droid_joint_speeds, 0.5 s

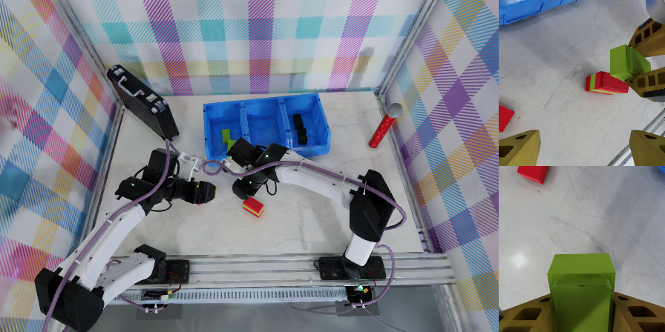R joints 54 101 84 -53 -4 1, 227 27 139, 14 31 -94, 81 -58 -7, 31. L joints -23 56 47 -46 25 -10, 208 141 179, 32 -59 -74, -44 -78 44, 62. Camera -156 3 957, 49 1 -87, -2 -100 -2

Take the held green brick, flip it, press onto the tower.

[0.01, 0.27, 0.17, -0.17, 0.02, -0.01, 1.00, -0.01, 0.84, 0.53, -0.40, -0.52, -0.98, 0.35]
